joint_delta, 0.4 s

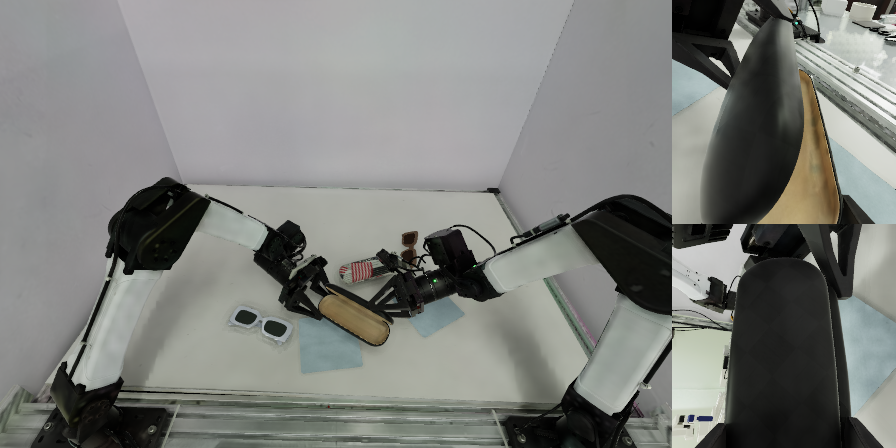R joints 35 101 40 18 -61 32, 206 -77 101, -21 92 -33, 38 -23 -90, 60. L joints -36 132 82 -33 74 76, 240 29 58, -54 -79 -29, -84 53 12, 56. Camera -182 4 656, 76 1 -65, 2 -100 1

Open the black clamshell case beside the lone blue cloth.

R481563482668420646490 L499505512493502511496
